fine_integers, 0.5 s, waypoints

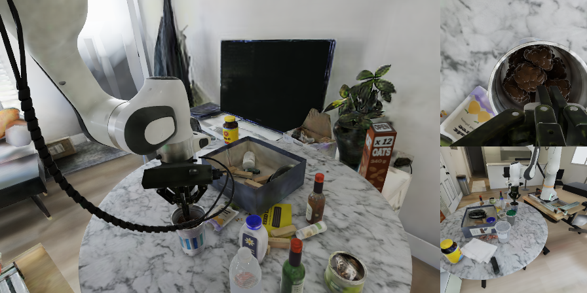R 421 -24 148, -1 -1 -100, -65 76 0, 6. Camera 136 -418 574, 66 59 -46, 64 -77 -7
42109,-2437,14787,10880,-29331,107,614

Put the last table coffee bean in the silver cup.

42476,-2306,13488,10670,-29535,-64,2421
